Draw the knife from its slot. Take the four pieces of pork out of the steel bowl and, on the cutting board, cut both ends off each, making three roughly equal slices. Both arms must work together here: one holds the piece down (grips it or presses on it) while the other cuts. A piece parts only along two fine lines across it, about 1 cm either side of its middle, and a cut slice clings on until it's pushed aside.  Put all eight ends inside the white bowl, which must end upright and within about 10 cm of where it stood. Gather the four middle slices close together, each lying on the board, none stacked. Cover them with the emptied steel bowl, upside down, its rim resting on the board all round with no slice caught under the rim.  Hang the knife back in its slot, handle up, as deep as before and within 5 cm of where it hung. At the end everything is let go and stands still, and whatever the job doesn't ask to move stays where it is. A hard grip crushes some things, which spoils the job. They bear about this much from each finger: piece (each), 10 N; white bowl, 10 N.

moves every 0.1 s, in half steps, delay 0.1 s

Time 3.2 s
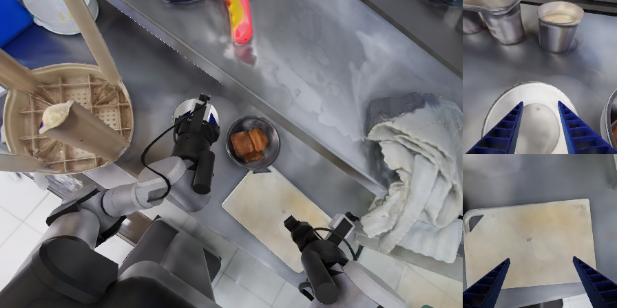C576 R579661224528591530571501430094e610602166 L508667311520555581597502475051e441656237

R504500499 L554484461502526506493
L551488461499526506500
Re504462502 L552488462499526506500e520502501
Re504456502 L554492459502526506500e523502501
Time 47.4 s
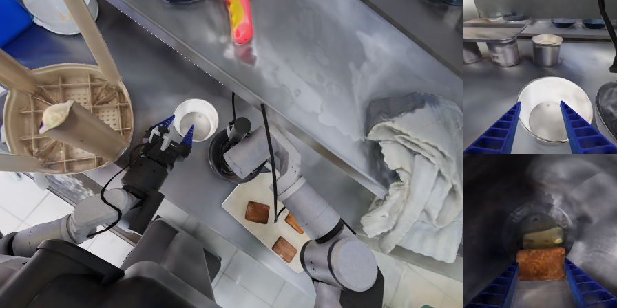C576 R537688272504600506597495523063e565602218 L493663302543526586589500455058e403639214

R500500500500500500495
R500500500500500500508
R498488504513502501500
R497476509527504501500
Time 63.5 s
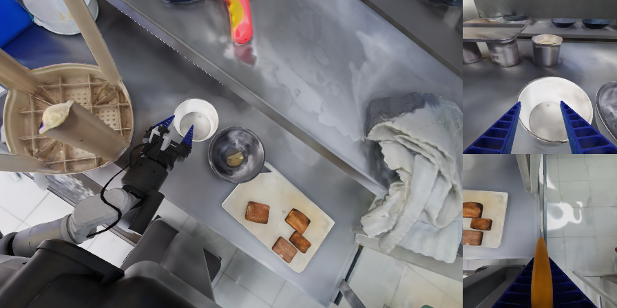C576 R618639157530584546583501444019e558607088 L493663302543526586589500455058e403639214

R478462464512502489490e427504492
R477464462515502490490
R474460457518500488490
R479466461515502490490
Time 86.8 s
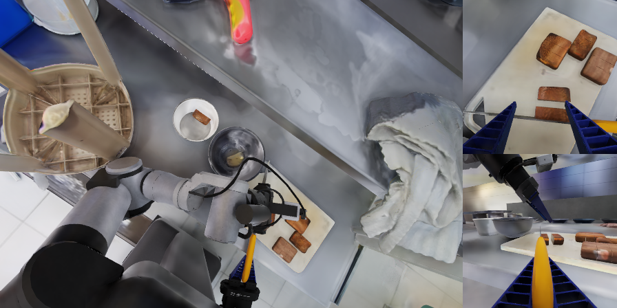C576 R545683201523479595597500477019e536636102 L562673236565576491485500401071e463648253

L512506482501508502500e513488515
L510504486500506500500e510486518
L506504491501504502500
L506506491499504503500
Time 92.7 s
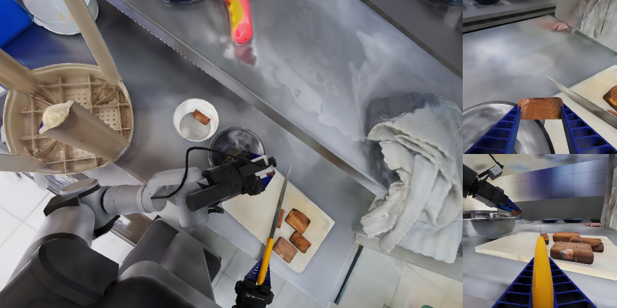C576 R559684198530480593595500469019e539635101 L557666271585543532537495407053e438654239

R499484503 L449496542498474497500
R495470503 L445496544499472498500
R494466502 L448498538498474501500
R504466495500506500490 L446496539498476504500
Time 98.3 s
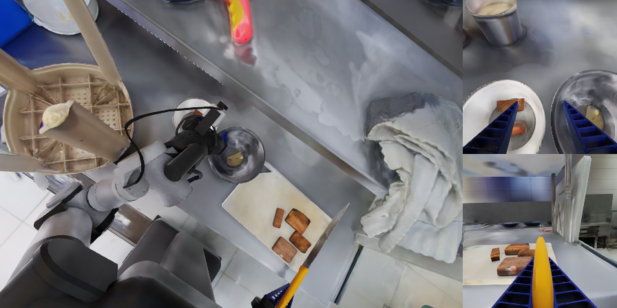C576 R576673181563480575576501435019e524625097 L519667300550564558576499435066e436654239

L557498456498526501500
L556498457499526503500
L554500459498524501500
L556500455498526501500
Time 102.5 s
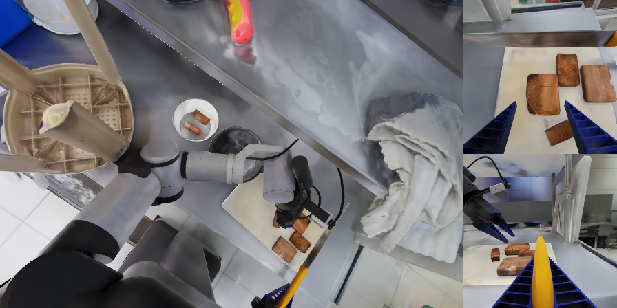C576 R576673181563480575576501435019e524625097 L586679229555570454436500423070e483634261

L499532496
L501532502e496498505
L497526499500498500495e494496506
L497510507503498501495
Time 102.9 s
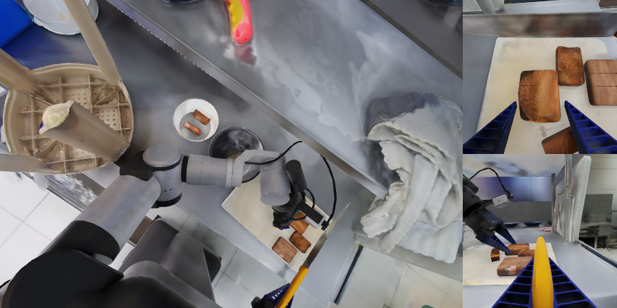C576 R576673181563480575576501435019e524625097 L586686227554570454436499423069e483635259

L501498502500500500495
L501500502500500500495
L499500503500500500495
L500500500500500500495
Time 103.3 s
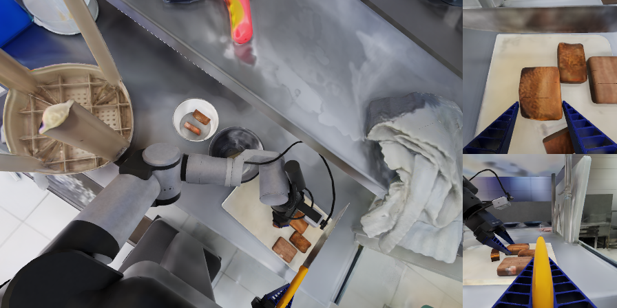C576 R576673181563480575576501435019e524625097 L586687227555570454436500423063e483635260

L500500500500500500495
L500500500500500500495
L500500500500500500495
L500500500500500500495
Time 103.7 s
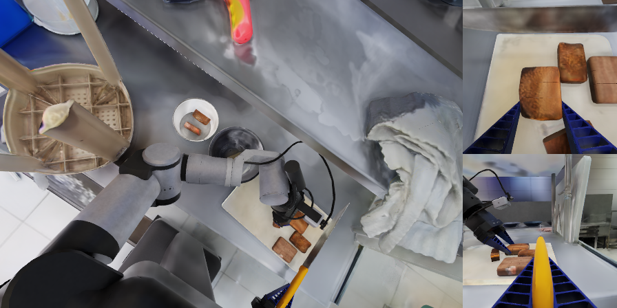C576 R576673181563480575576501435019e524625097 L586687228555570455436500423056e483635260

L500500500500500500495
L500500500500500500495
L500500500500500500495
L500500500500500500495
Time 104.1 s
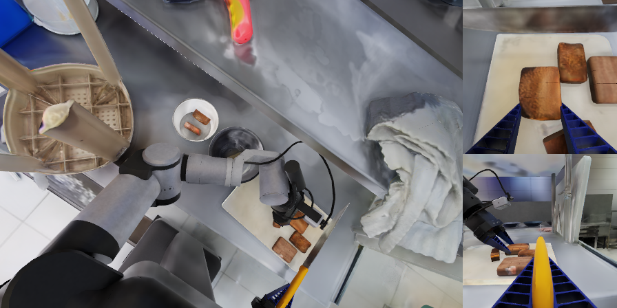C576 R576673181563480575576501435019e524625097 L586687228555570455436500423051e483635260

L500500500500500500495
hold
L500500500500500500508
L500464500
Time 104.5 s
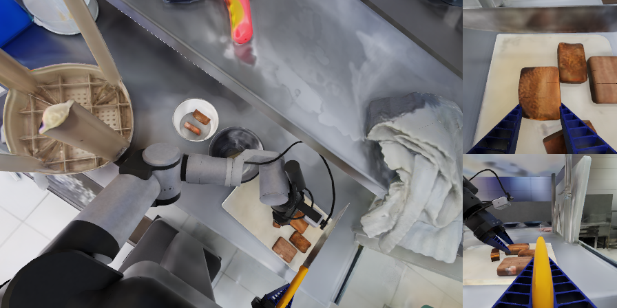C576 R576673181563480575576501435019e524625097 L586687228555570455436500423050e483634260

L500428500
L506442501
L503480501
hold
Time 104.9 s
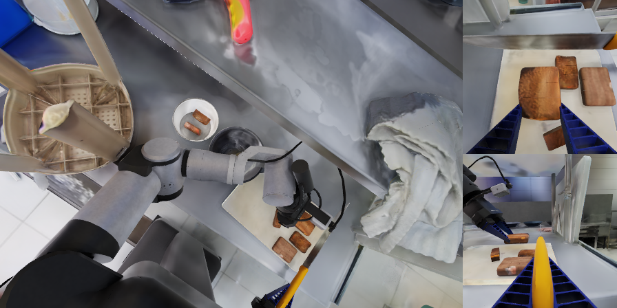C576 R576673181563480575576501435019e524625097 L586677227555570455436500423050e483632262

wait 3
L492506496498494487500
L486510490496490473500
L478512481493488471500
L480502477491486470500
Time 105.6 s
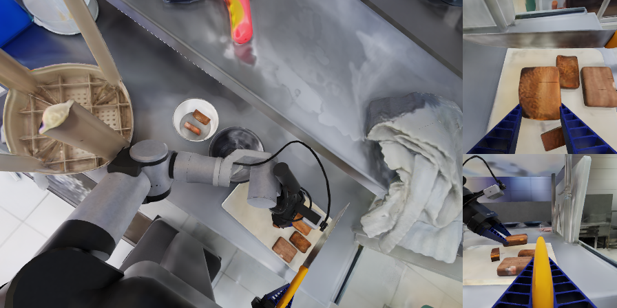C576 R576673181563480575576501435019e524625097 L584679227565563457441507420050e474638261

L474494476492482474500
L470490477493478478500
L454490485494474492500
L436496498493470504500
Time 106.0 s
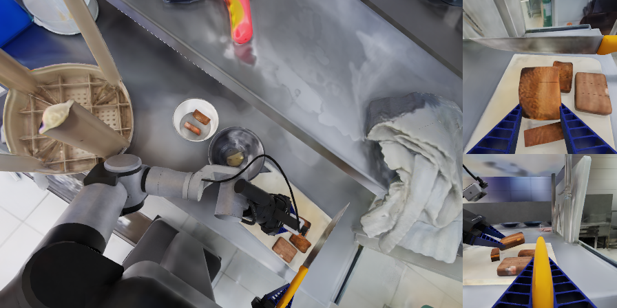C576 R576673181563480575576501435019e524625097 L579678224580549466455512411050e458648254

L431498508496474512500
L431504513500478517500
L453502513502486513500
R482502512500488500490 L452498515500490514500
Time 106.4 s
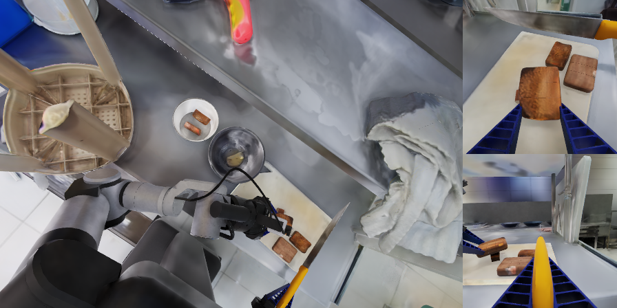C576 R576673181563480575576501435019e524625097 L565680226580557479471507405050e447652247

R462502526500478500490 L441496528498488518500
R457504529500478500490 L444494528498490518500
R449506532500474500490 L451506524498492516500
R441508538500468500490 L454516524498494516500
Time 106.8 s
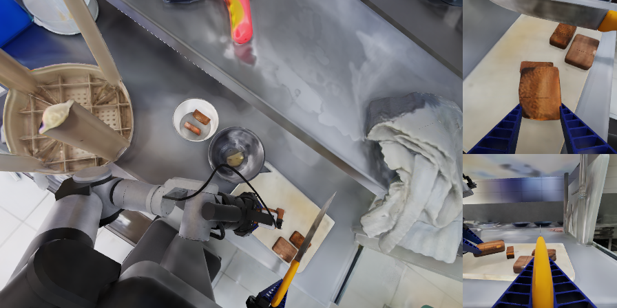C576 R569673186553479582584500446019e527625096 L554680231573567484477502403050e443651248

R461506524500480500490 L471514515497496509500
R467504522500482500490 L494516506
R460504527500478500490 L502524499
R460504527500478500490e513504501 L497530499
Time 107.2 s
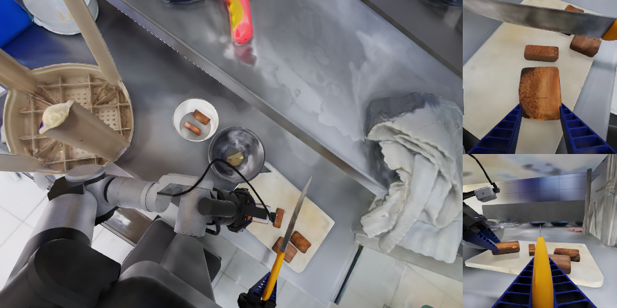C576 R560673192539479589592500460019e531626096 L549683233570570485480499402050e440651248

R476504514498488501490e503502501 L498516501
R482504510498492501490 L500506500
R480502513500490500490
R478502515500488500490
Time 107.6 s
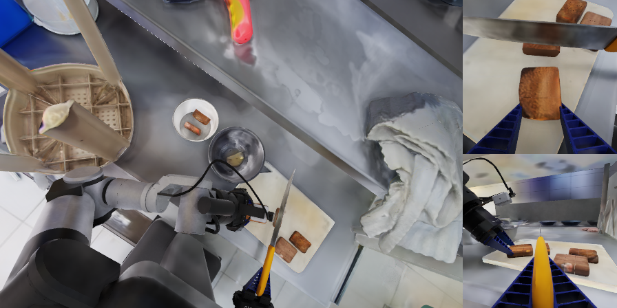C576 R555674195531479593595500468019e533627096 L549686233569571485480499402050e439651247

R483502511500490500490
R484502508500492500490
R486502507500492500490
R486502507500492500490
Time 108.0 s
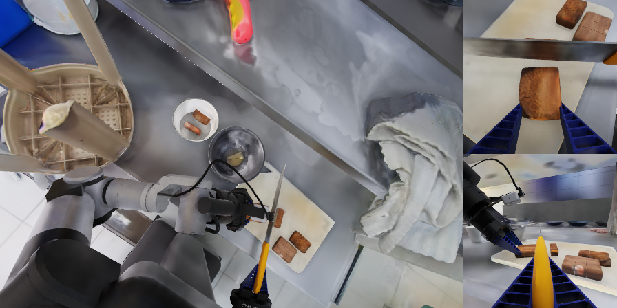C576 R552674197525479594597500474019e535628096 L549686233569570485480499402050e439651247

R487502506500494500490
R487504506498494501490
R491504504
R495500503
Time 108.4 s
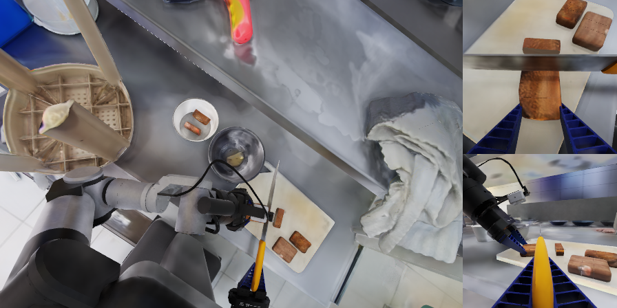C576 R550675198522479595597500477019e536628096 L549686233569570485480499402050e439651247

hold
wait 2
R493512504498496501490
R490522507494496502490
R492534503496498501490
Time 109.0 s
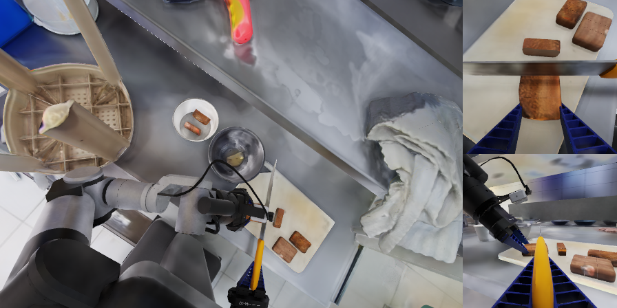C576 R549676199521480596598501479019e537629097 L549686233569570485480499402050e439651247

R497536499
R500536500
R500534500
R510518493
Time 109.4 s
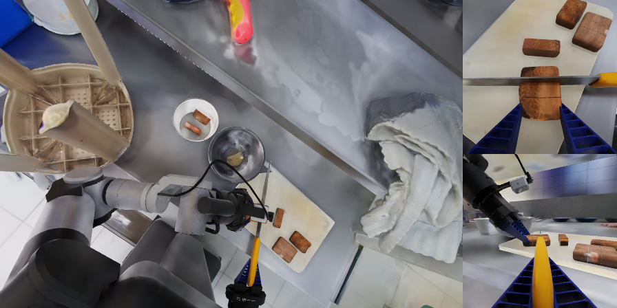C576 R549682199520481596598500480019e537632099 L549686233569570485480499402050e439651247

R520506487
R529502478
R533500478
R515470490
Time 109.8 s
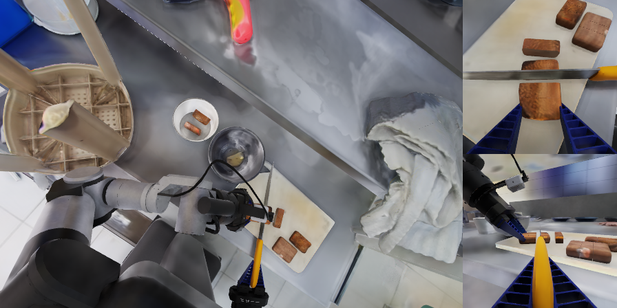C576 R552683197520481596598501480019e539632099 L549686233570570485480499402050e439651247

R496442501
R492448503
R475478517
R453496534
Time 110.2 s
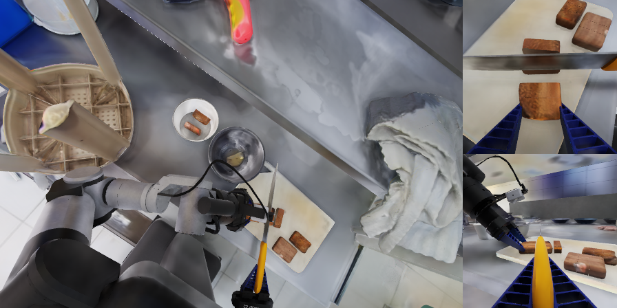C576 R552675197520481596598500480019e539627095 L549686233570570485480499402050e439651247

R454498531
R476506514
R487518506
R493530504
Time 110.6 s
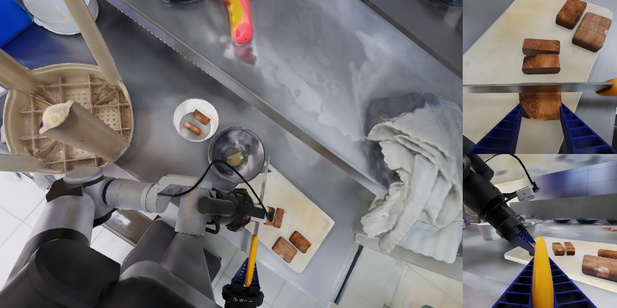C576 R545676202520482596598501480019e535629097 L549686233570570485480499402050e439651247

R497534502
R498536501
R500538500
R508520494
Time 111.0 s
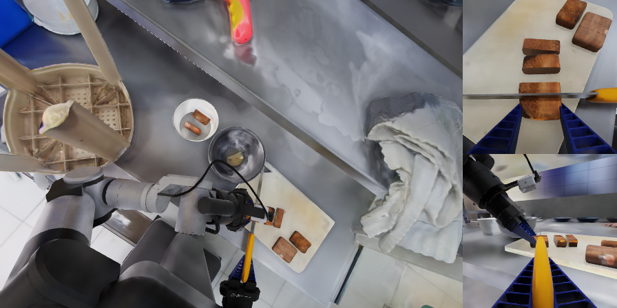C576 R544682202520481596598500480019e534633100 L549686233570570485480499402050e439651247

R514502488
R512500489 L494482502
R508500494 L489470502
R503500498 L492464503
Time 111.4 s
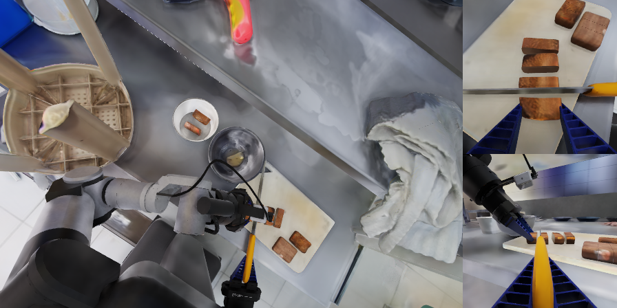C576 R545683201520481596598500480019e535634101 L548685233569571485479499402050e439651248

R503500498 L495472503
R503502498 L495476503
R503502498 L495480503
L497484502
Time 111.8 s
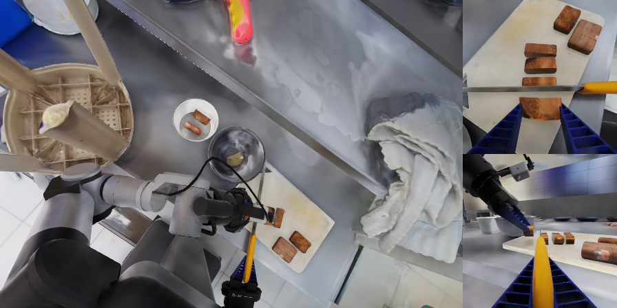C576 R546683201520481596598500480019e535634101 L547680233569571485479499402050e439650249

L498486501
L498486501
L497484502
L498486504
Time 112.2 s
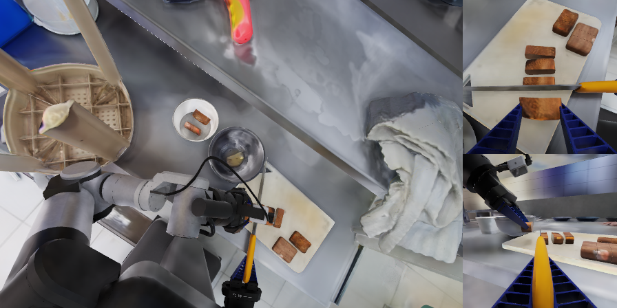C576 R546683201520481596598500480019e535634101 L546677233569571485479499402050e439649250

L499492503
L501496502
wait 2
L490482528502484496500
L480464557503470493500
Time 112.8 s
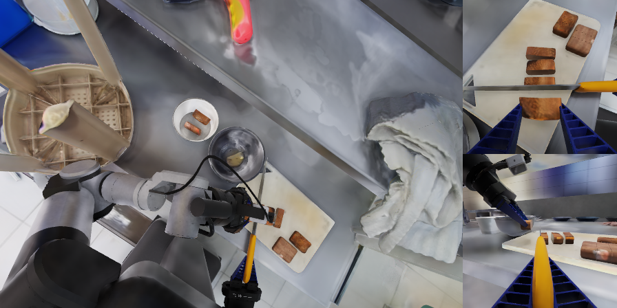C576 R546683201520481596598500480019e535634101 L545675235570570487482500402050e439649251

L478464563501468494500
L481468564502468496500
L484478544501478497500
L486482543501480497500
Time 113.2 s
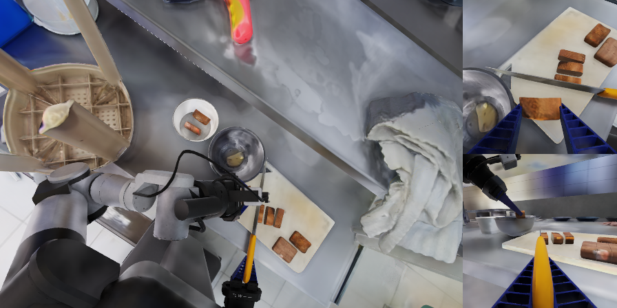C576 R546683201520481596598500480019e535634101 L541669247573568504504501400050e435649249

L481484561500474500500
L485488553500476500500
L485490556502476499500
L481492561501474497500
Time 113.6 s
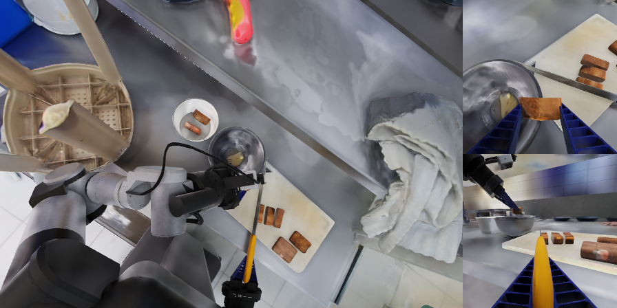C576 R546683201520481596598500480019e535634101 L538666258572567516520502402050e434648249

L483494553500478500500
L477498552500476500500
L472498562501472497500
L477502547499478498500
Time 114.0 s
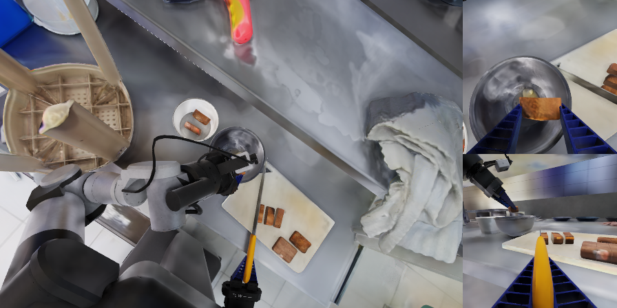C576 R546683201520481596598500480019e535634101 L534665270569567529538502407050e433649248

L474502547501476497500
L466500557501470497500
L472502541499478498500
L469500540501478497500
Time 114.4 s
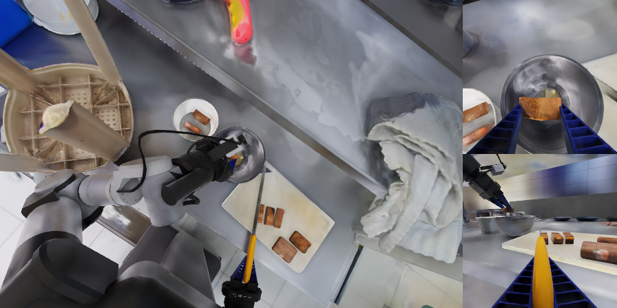C576 R546683201520481596598500480019e535634101 L528664281563565542554502416050e430649245

L460500551502470496500
L471500536501478497500
L470500535499478498500
L460498549501470497500
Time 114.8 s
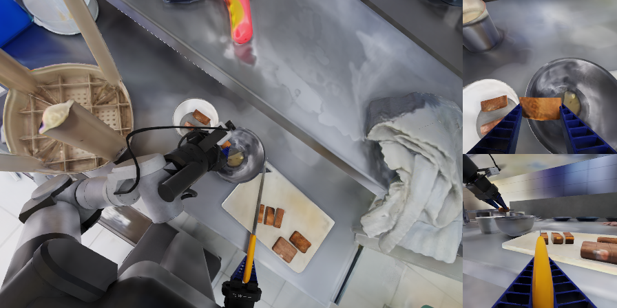C576 R546683201520481596598500480019e535634101 L521664290556564553567502426050e429650243

L470502535502478499500
L469506533502478499500
L459508547501470497500
L469508533499478498500
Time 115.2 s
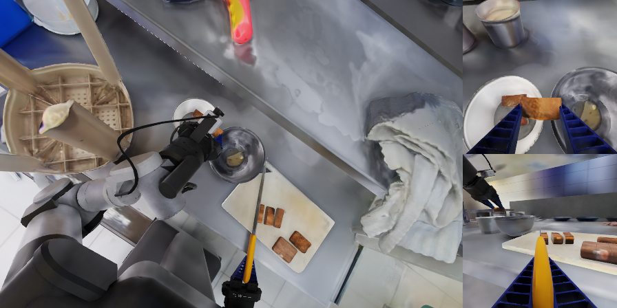C576 R546683201520481596598500480019e535634101 L514664299546562564580502440050e430651241

L468512531499478498500
L457516544499470498500
L468514531497478499500
L479528512491488504500
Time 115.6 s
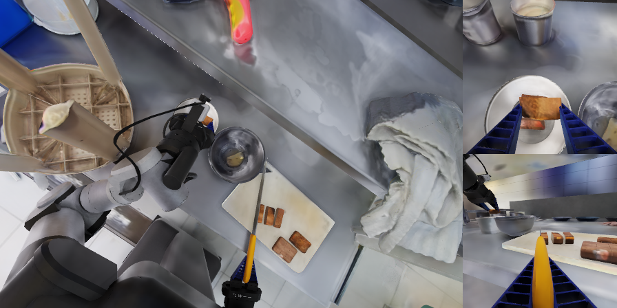C576 R546683201520481596598500480019e535634101 L507666306535561571589501455050e431653239

L479544505485488506500
L481554489486492505500
L487552477491498504500
L492534481494500502500
